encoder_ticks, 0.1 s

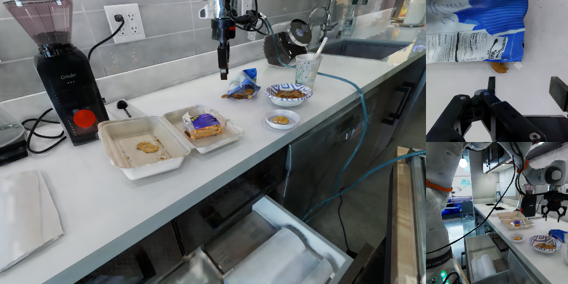R joints -23 25 11 -99 -4 125 -39, 645 -137 88, 1 2 -100, -48 88 1, 62. Camera 239 466 301, 52 -65 -56, -81 -58 -8
1791,2338,2178,917,2001,3470,1606,62

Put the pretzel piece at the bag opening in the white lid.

1797,2364,2171,958,1984,3455,1607,62
